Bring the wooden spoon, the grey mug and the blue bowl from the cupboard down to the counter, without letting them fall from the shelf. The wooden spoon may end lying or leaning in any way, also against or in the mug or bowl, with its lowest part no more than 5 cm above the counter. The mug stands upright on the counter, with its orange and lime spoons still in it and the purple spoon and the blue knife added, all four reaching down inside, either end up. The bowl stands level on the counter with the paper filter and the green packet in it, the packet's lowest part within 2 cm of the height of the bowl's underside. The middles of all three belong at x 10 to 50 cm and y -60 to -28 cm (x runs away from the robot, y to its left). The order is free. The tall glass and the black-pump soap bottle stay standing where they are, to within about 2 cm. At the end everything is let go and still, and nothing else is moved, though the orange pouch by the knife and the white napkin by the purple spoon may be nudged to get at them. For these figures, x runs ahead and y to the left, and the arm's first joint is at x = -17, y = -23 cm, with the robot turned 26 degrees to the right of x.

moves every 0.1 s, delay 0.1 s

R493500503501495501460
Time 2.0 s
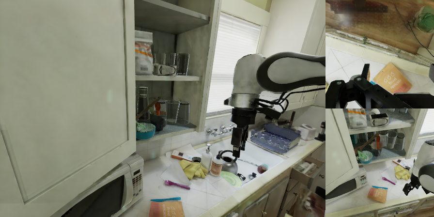C516 R571573359499598481434485426084e664512296

R486499505502490502460
R476498509504484503460
R468497512505479503460
R463496516506476503467
R460495519507474502475
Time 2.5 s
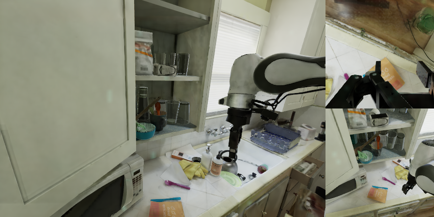C516 R565574360497599484446485417049e663510299

R459495520507473502485
R458494521507472502494
R458494521507472502500
R458494521508472503500
R458494521508472503500
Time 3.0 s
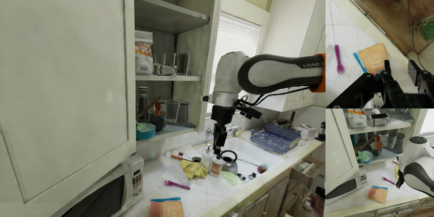C516 R551573365496599490476490403029e655507307

R458494521508472503500
R457493521508472503500
R457493521508472503500
R456493521508472502500
R456494522508473502500
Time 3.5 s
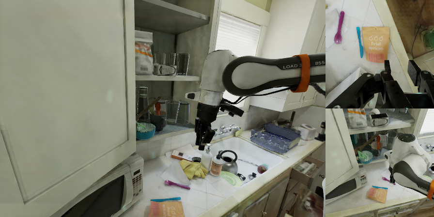C516 R536572369492600497510498401029e647505313

R456494522508473502500
R455494523508473503500
R455494523508472503500
R454493523508472503500
R453493524509473502500
